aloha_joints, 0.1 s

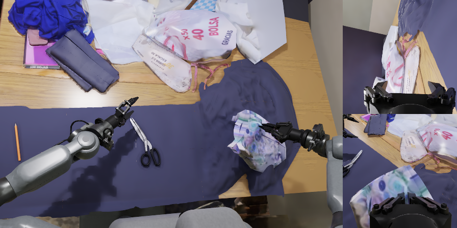R joints -51 -49 -10 88 96 2 -71, 408 -472 259, 47 50 -73, 74 -67 1, 10. L joints 148 26 -104 -121 -4 12 5, 527 39 151, 64 -70 -31, -35 10 -93, 89. Camera 144 204 1222, 30 -27 -92, -7 -96 26
[2.590, 0.449, -1.824, -2.116, -0.062, 0.216, 0.084, 1.00, -0.893, -0.861, -0.183, 1.535, 1.672, 0.027, -1.234, 0.11]

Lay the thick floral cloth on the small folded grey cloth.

[2.606, 0.559, -1.807, -2.110, 0.032, 0.170, 0.053, 1.00, -0.949, -0.825, -0.089, 1.606, 1.634, 0.040, -1.173, 0.00]
